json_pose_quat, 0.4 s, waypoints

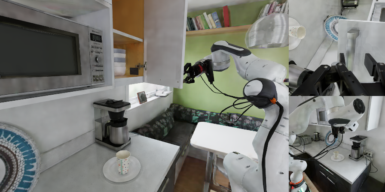R 377 -254 548, 42 81 -41, 17 38 91, 35. Camera 113 601 613, 52 -83 -20, -85 -53 1
{"arm": {"position": [0.377, -0.254, 0.548], "rotation": [0.136, 0.192, 0.818, 0.525], "gripper": 0.035}}

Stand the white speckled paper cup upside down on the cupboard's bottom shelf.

{"arm": {"position": [0.362, -0.273, 0.558], "rotation": [0.119, 0.193, 0.819, 0.526]}}
